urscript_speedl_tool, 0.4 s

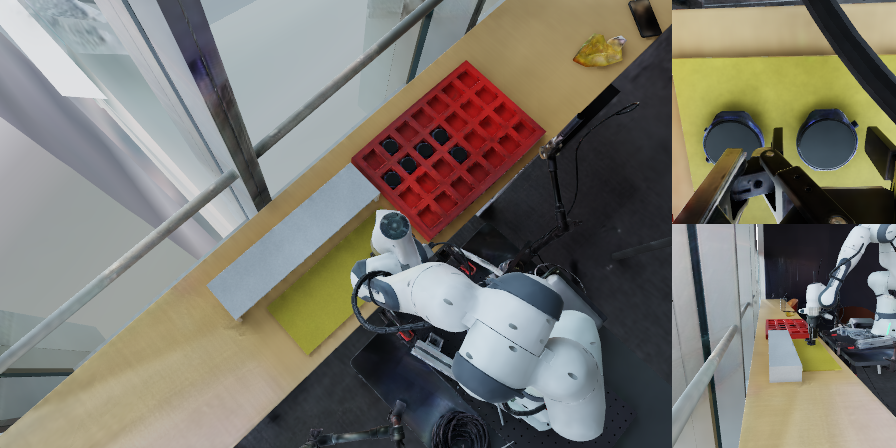R 145 1437 309, 2 100 -1, -74 0 -67, 64. Camera 1466, 1 96 28, 100 -1 0

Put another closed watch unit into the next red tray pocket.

speedl(in_tool([0.001, 0.000, 0.001, 0.00, 0.02, 0.00]), a=5)
rq_move(69)
